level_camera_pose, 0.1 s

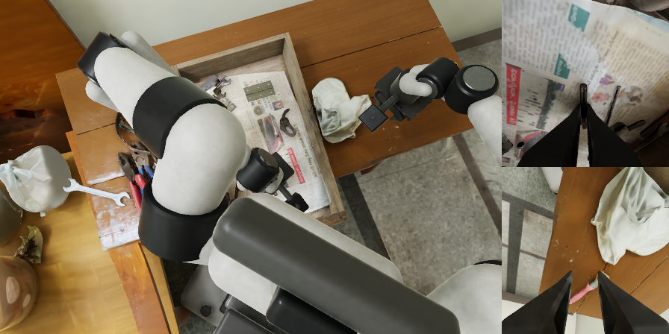R 309 782 339, 0 100 0, -64 0 76, 33. L 40 893 192, 0 100 1, -75 1 -66, 8. Camera 912, 0 97 26, 100 0 0
R577696335500600500436500576033 L510723298500600501425501434008

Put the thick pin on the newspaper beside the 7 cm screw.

R577696335500600500436500576034 L510719298500600501425501434000
